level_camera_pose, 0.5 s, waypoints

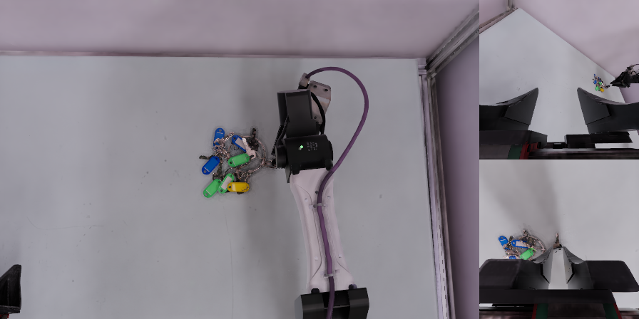R 110 962 224, 9 91 40, 95 3 -30, 22. L -441 886 -32, 0 19 98, 84 -53 11, 85. Camera 1016, 0 98 20, 100 0 0
R528741306509591540595503470022 L390722242500519598584447511085

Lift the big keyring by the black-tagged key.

R528739306513591539595499470022
